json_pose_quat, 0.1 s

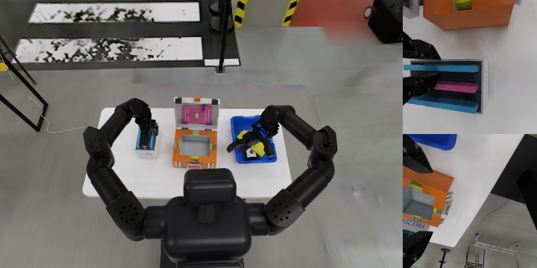R 384 -163 215, -22 66 -72, -28 66 69, 101. L 547 264 141, 18 -1 -98, 6 100 0, 26. Camera -129 30 1339, 49 -3 -87, -3 -100 2
{"right": {"position": [0.384, -0.163, 0.215], "rotation": [0.048, 0.175, -0.910, -0.372], "gripper": 0.101}, "left": {"position": [0.547, 0.264, 0.141], "rotation": [0.092, 0.029, 0.995, -0.003], "gripper": 0.026}}

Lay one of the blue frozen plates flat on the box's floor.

{"right": {"gripper": 0.100}, "left": {"position": [0.546, 0.264, 0.126], "rotation": [0.090, 0.030, 0.996, -0.001]}}
